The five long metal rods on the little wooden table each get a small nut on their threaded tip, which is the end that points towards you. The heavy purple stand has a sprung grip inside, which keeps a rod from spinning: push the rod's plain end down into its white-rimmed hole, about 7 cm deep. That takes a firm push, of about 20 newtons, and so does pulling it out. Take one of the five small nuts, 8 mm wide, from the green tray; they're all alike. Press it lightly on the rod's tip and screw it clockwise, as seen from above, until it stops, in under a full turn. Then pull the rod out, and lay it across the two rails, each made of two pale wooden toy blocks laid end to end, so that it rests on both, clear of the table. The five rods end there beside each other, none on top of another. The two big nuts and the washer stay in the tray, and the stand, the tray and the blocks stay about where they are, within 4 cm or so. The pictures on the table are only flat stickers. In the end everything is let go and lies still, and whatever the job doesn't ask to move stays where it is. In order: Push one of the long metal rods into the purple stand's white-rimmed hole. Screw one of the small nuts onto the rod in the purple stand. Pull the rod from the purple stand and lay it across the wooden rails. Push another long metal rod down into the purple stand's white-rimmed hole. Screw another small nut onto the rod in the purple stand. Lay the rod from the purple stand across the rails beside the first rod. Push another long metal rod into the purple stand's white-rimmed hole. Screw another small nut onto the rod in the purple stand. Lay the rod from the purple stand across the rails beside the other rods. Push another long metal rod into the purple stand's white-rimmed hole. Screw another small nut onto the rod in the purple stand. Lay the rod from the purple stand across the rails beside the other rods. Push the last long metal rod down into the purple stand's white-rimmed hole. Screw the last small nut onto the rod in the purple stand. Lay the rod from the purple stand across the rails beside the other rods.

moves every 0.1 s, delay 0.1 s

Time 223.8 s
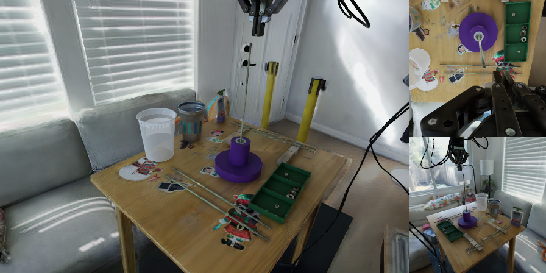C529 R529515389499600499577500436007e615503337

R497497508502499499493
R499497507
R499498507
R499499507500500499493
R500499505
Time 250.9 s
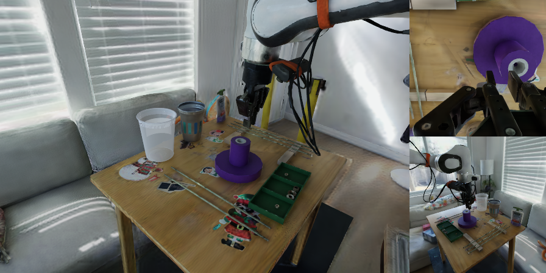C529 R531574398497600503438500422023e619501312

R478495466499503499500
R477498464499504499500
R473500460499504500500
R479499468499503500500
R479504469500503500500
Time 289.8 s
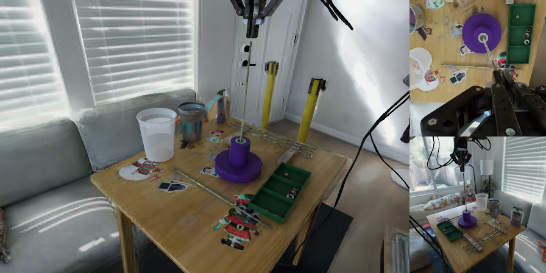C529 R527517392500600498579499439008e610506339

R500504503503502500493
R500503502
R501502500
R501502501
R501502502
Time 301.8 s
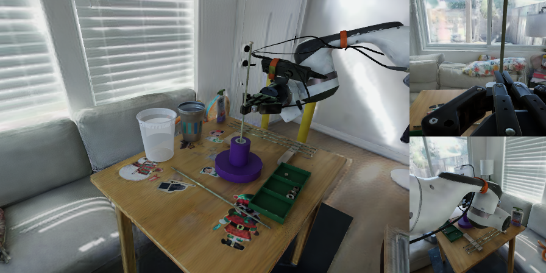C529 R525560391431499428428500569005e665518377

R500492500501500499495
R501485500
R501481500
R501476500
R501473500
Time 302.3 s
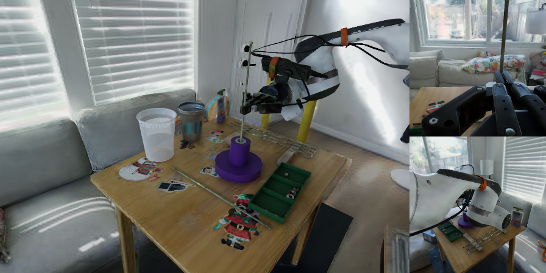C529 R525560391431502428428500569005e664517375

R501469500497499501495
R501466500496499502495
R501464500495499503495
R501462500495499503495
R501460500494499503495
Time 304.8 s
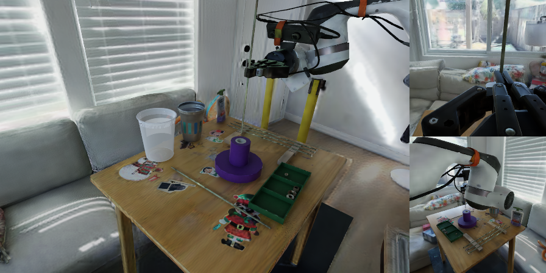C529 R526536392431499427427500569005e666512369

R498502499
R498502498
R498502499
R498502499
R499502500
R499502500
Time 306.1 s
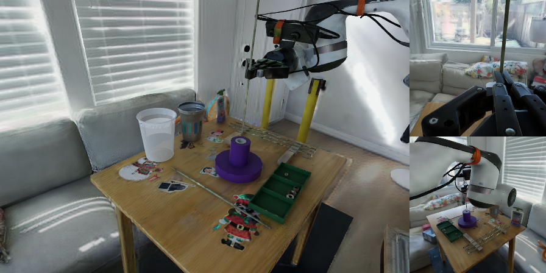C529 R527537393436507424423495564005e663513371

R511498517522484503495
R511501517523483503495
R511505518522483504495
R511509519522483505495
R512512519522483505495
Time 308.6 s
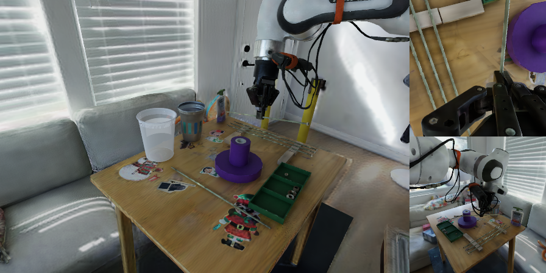C529 R545581422494596474421480442005e649513373

R515540510523482500495
R513537508520484500495
R511531506516486500495
R509523504513488500495
R507518503509491500495
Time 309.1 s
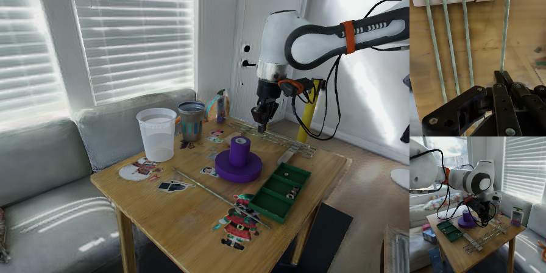C529 R549594426496600497431495428005e654509368

R505515502506493500495
R503513501504494500495
R502512502504495500495
R502511503503495501495
R502511503503495501495
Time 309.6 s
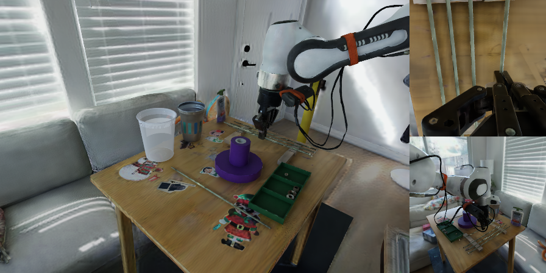C529 R550599425497600501434498425005e654508366

R502512503503496501495
R501509503503496500495
R501507502503496500495
R500504502503496500495
R499502502502496501495
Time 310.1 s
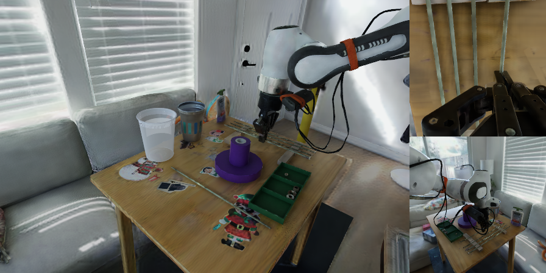C529 R551602426497600501434499425005e654508367

R499502502502496501495
R499502503502496500495
R500502502502496500495
R501501502502497500495
hold
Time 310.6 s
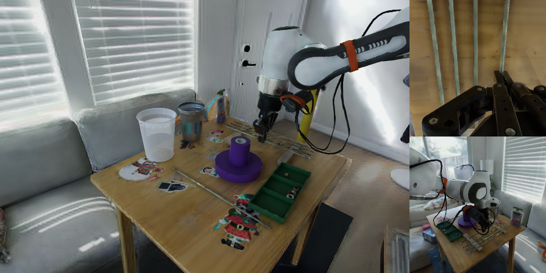C529 R550603426496600503436500423005e654508366

hold
R502500501
R502500501
hold
hold
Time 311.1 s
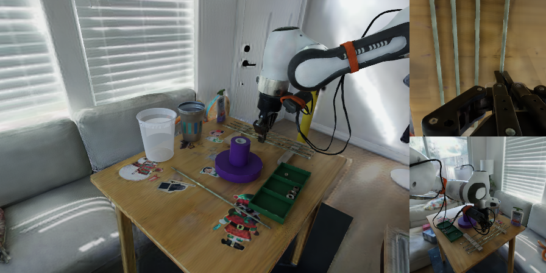C529 R550603426496600504437501422005e654508366

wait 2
R499499498
R499499498
R499502498
R499504498
R499504499
R499503499
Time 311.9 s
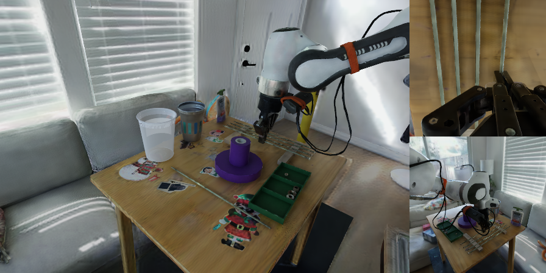C529 R550604426496600504437500422005e654508366

R499502500499501500514
R499502501499501500510
R499502501499501500509
hold
R499489501
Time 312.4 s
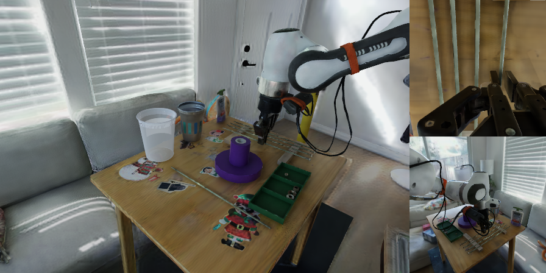C529 R551604426496600504437500422015e654508366

R498476500
R490458489499501500508
R485444476499501499509
R478437463498502498506
R475436456498503497500
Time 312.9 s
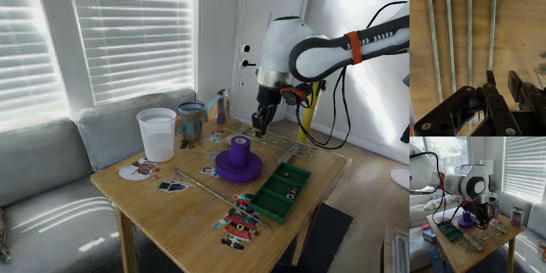C529 R546592423494600504438500421023e653506363

R472442450498503497500
R470449446498504497500
R471463448498504497500
R472474451497504497500
R474482453497504497500
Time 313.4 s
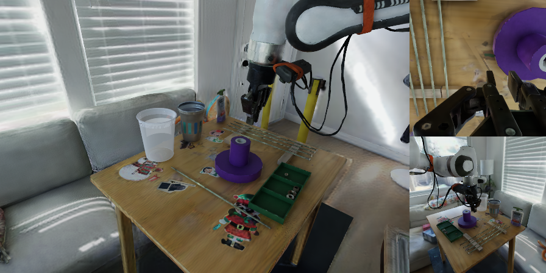C529 R535576407495600504438500422023e649503357

R483488465497504497500
R483492466497504497500
R481495464497504497500
R477496459497503497500e476494480
R482496466498503497500e480495482
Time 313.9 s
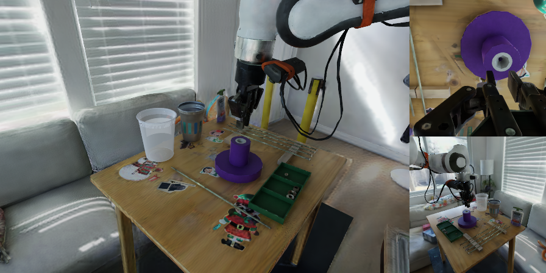C529 R526574394497600503437500423023e642501353

R482500466498503497500
R481505466498504498500
R478510462498504498500
R481507469498504499500
R482514472498504500500
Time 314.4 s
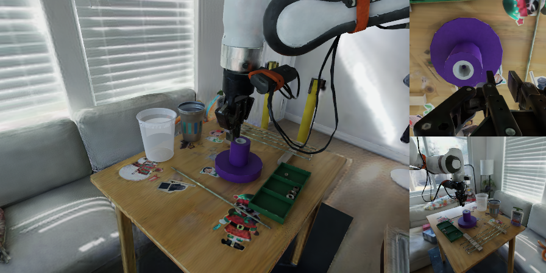C529 R519576382499600502437501423023e635500349

R483521474498504500500
R482530472497503500500
R486527476497503500500
R487531478497503500500
R488532481498503500500
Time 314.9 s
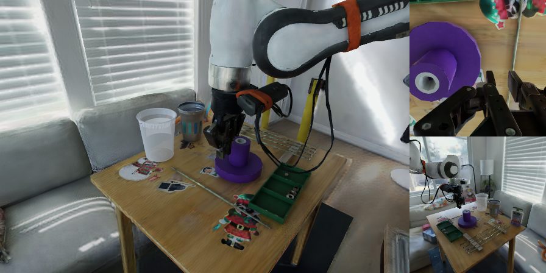C529 R513584373500600502436501424023e630501349

R489533484498502500500
R489531484498502500500
R491525487498502500500
R491520489498502500500
R492517490498502500500
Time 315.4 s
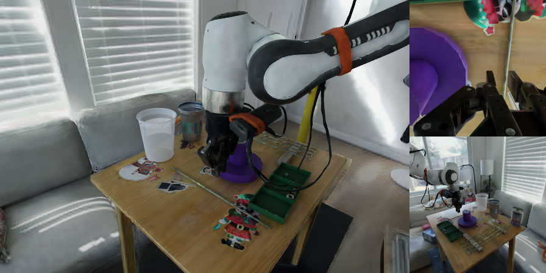C529 R511594369500600502435502424023e627503352

R493514491498502501500
R493513492498502501500
R494512493
R494511493
R494511492
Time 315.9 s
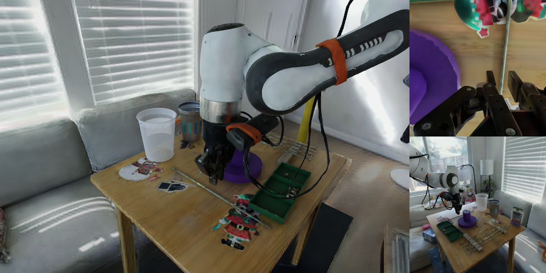C529 R509599367500600501435500424023e626505354

R495509493
R496507494
R496504496
R496503497
R497502497
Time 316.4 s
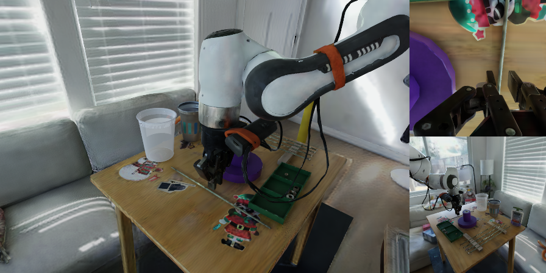C529 R509601366500600500436500424023e625505355

R497502497
R497502497
R497501498
R498500499
hold
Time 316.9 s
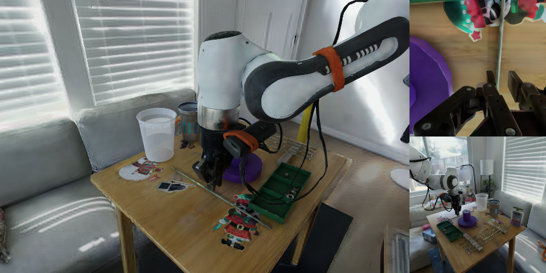C529 R508602365500600500434500425023e625506356

R499498501
R499498501
R499498501
R500498501
hold
hold
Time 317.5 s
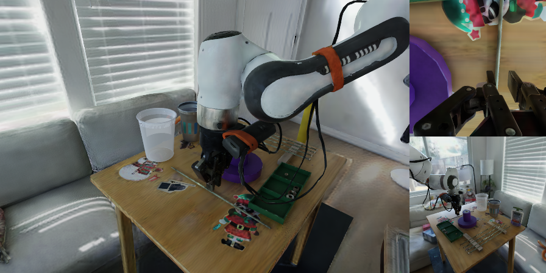C529 R508602366499600500434499425023e625506356

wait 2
R501504500
R501507499
R501510499
R501511499
R501512498
R501512498
R501512498
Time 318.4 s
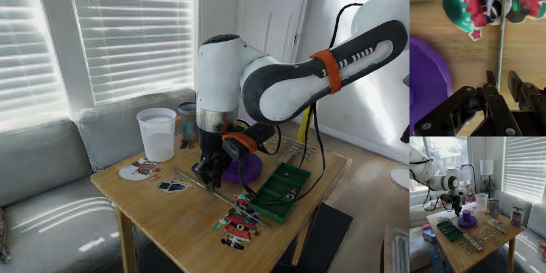C529 R508604366500600500434500425023e624507357

R501511498
R501509498
R501507499
R501505499
R501505499
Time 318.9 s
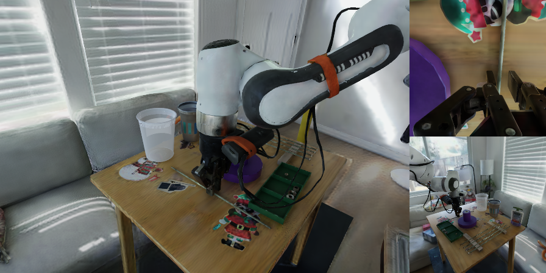C529 R508606366500600499434499425023e624507358

R501504499
R501503499
hold
hold
hold
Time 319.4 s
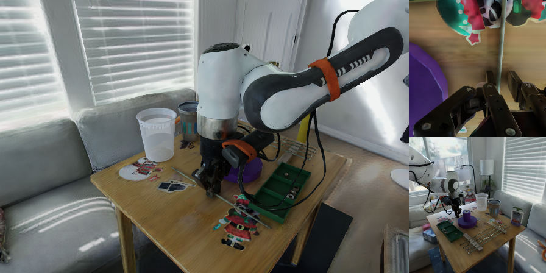C529 R508607365500600499434499425023e624507358

R501499501
R501499501
R501499501
R501499501
R501499501
R501499501
R501499501501501499477
R501500501501501499477
R501501501501500499480
R501501500500500499491
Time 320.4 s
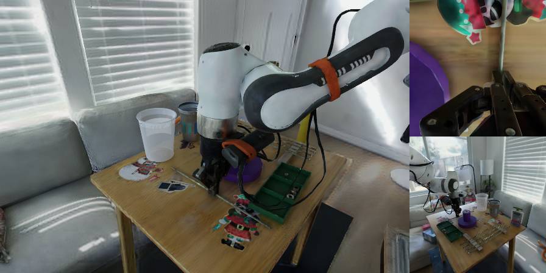C529 R508607365500600500434500425007e624507358

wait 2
R501488499
R501475500
R503459503493505499496
R506446505486509499496
R508440507479513499496
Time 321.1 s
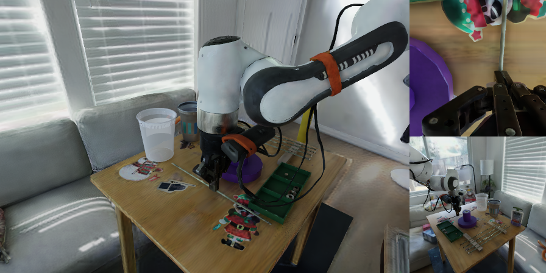C529 R508602366500600499431500427004e625506357

R509440509475514500496
R508442507473513501496
R507443505472513501496
R506443503471513502496
R505443502470513503496
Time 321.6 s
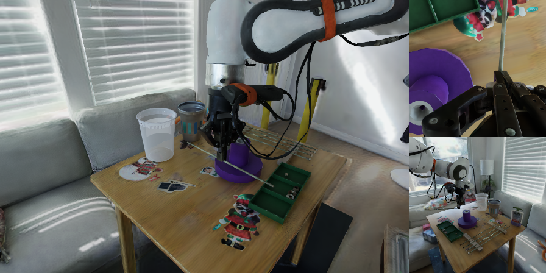C529 R513584372500597477417487445004e629506359

R504443502470514503496e513519536
R504444502469515502496e514520537
R504444501469515502496
R504444502469515503496
R505445503469515503496
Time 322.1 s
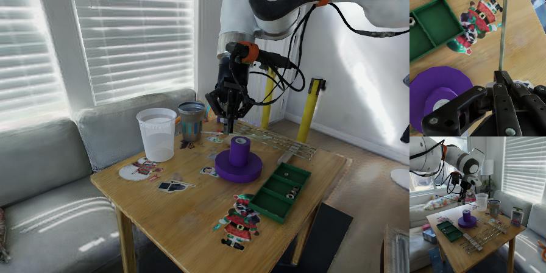C529 R516568376492587451408474469005e633509366

R506445504469515503496
R507446504470515503496
R507447505470515503496
R508448505470515503496
R509449506471515503496
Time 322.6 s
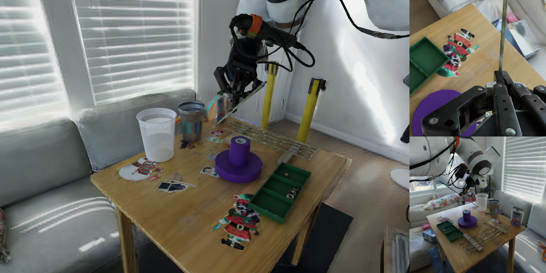C529 R518554380478569431405469499005e639513372

R509451506471515503496
R510455505471515503496
R510460505471515503496
R509465506472516503496e537507508
R508470507472516503496e538507506
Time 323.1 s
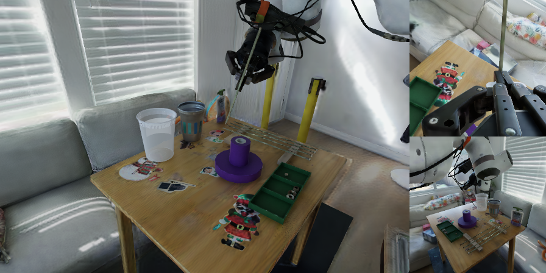C529 R521542385461544419408474531005e648514375

R508473507472516503496
R508477507472517504496
R509481508472517504496
R509483508472517504496
R509485508473516504496
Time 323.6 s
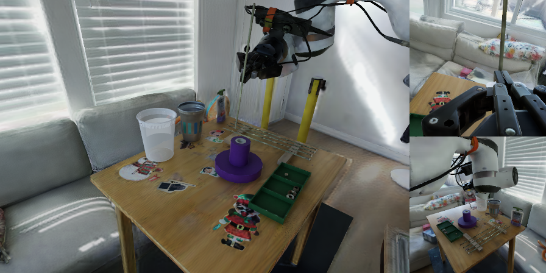C529 R524539390445522420417486553005e658514374

R507484505480512504496
R506484504483510504496
R505482504484509504496
R504485502488507504496
R504488501491504504496
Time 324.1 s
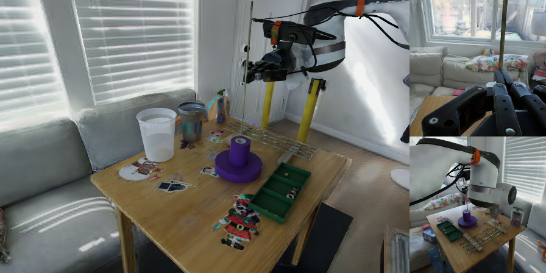C529 R526540392434508426425498567005e666514372

R503490501493502504496
R502490501494502505496
R501488501495502505496
R501486502495502505496
R502484503496501506496
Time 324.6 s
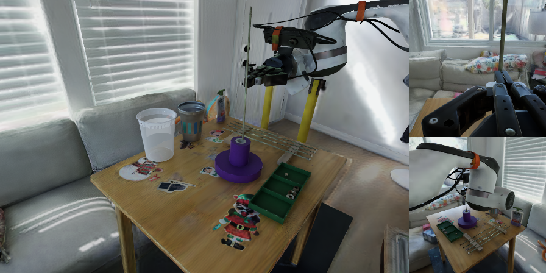C529 R526542392432506427427501568005e667515372

R502483503496501506496
R502483503496501506496
R502483503496501506496
R502485503497501505496
R502488502498501504496
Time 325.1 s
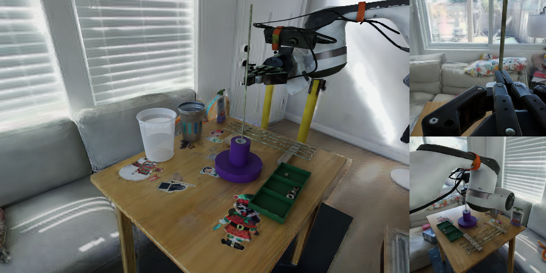C529 R526540392432502427427502568005e668515373

R502492501499501503496
R500497500
hold
R499503498
R499503498
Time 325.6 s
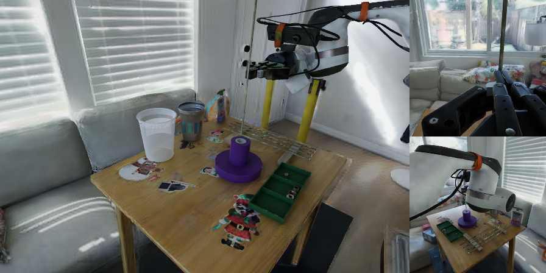C529 R527537393431499427427501569005e670516373

R499503499
R499502500
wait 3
R499506501
R499510501502500500496
R499514501
R499515501
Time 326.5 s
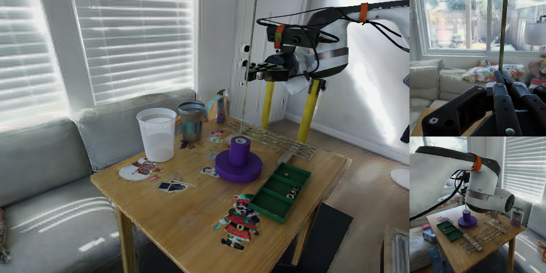C529 R526539392431499428428500569005e670516373

R499514502
R499514501
R499514501
R498514501
R498512501
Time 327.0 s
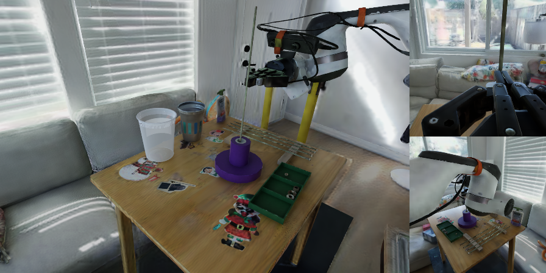C529 R527543392431500428428499569005e670517374

R498509501
R498506501
R499505501
R499504501
R499504501
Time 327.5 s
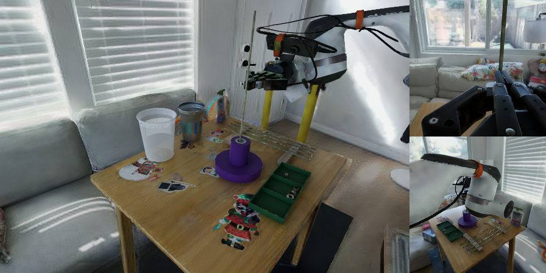C529 R526544392431500428428499569005e669517374

R499502501
hold
hold
hold
R501499502
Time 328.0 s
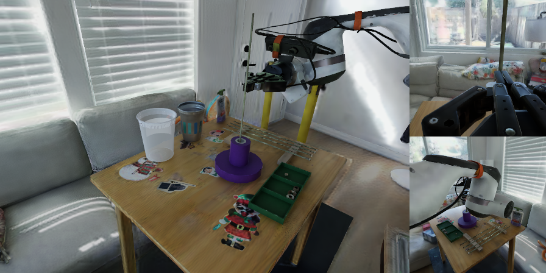C529 R526545392431501428428499569004e669517375

R501499502
R501499502
R501499501
hold
hold
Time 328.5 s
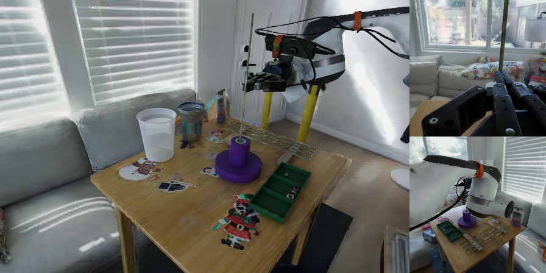C529 R526545393431501428428499569004e669518375

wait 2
R500506500499500499496
R500512500499500498496
R499520500500500497496
R499527499500501496496
R498529498501501496496
R498529497501502496496
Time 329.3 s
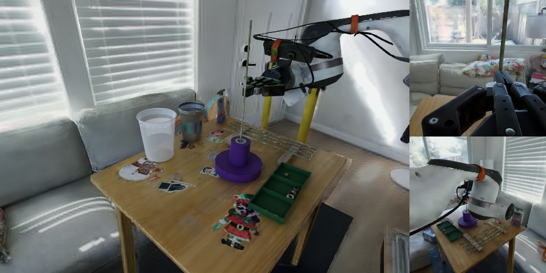C529 R526549393431501427427501569004e668518376

R498530497501502496496
R498532496502502496496
R498533496502502496496
R498533495503501496496
R498533495503501496496
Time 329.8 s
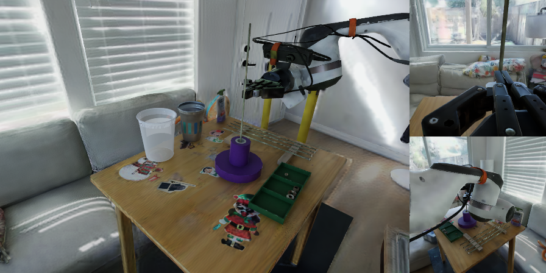C529 R526551394431500427427502569004e668519377

R499534495503501496496
R499535495503501496496
R499535495504502497496
R499537494504502496496
R499539494505502496496
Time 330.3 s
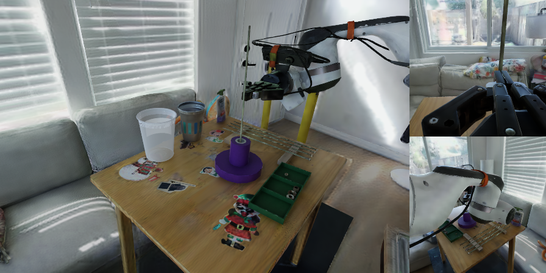C529 R526552394431499427427503569004e668520378

R499541494505502496496
R499543494505502496496
R499545494505502496496
R499548494506502495496
R499550494506502495496
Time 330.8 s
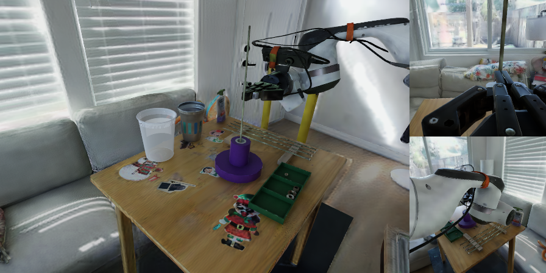C529 R526552394432497427427503568004e668521379

R499552494507502495496
R499554494507502494496
R499556494507502494496
R499558494508502493496
R499559494508503493496
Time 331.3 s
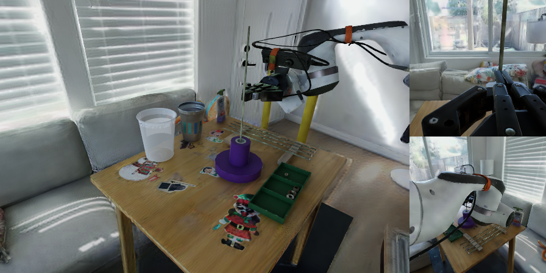C529 R526552394432495427427503568004e668523380

R499561495508503493496
R500562495509503493496
R500564495509503492496
R501565496509503492496
R501567496509503492496
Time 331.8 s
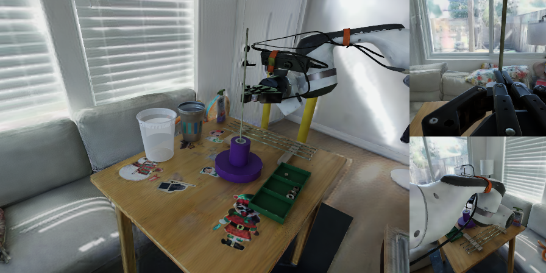C529 R525553393433494426426503567004e668524381

R501568496509503492496
R501570496510503491496
R501571497510504491496
R501572497511504491496
R501572497511504490496
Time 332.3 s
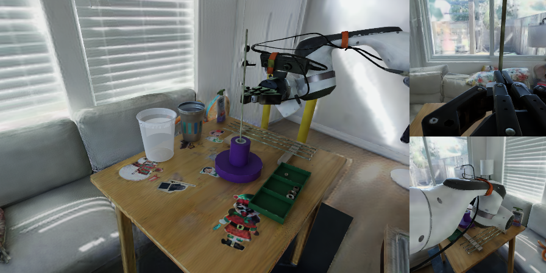C529 R525553393433492426426503567004e668525382

R501572497511504490496
R501572497511504490496
R501572497511504490496
R501572497511504489496
R501572497512504489496
R501572497512504489496
